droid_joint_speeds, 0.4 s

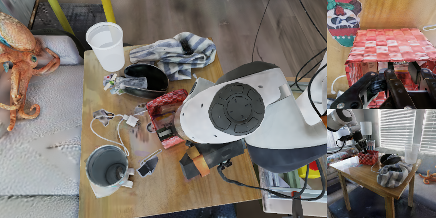R joints -14 -20 37 -142 -11 130 91, 445 125 78, 20 -29 -94, 88 48 4, 30. Camera 461 357 649, 3 -45 -89, -100 -7 0

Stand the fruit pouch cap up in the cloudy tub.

[0.01, 0.01, 0.00, 0.01, -0.03, -0.01, 0.03, 1.00]
